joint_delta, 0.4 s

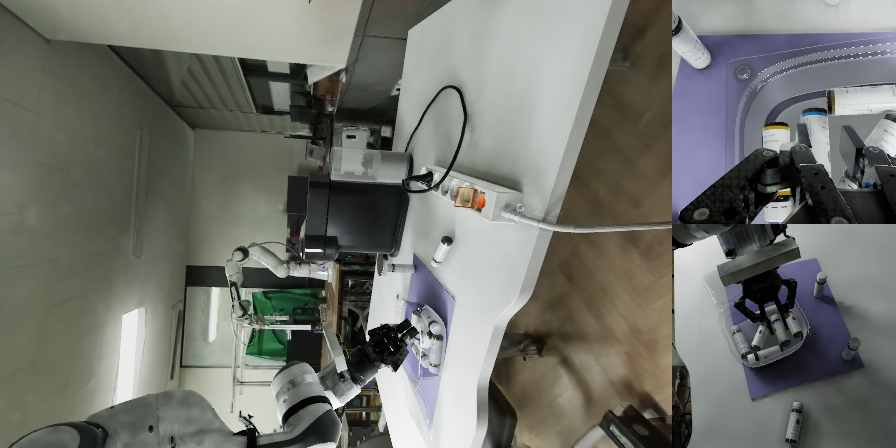R joints 4 37 12 -116 -74 134 -27, 592 57 48, 29 -54 -79, -95 -27 -17, 29. Camera 50 -497 308, 88 47 -10, -7 -9 -99

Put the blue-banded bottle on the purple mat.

R503541497533503497497499
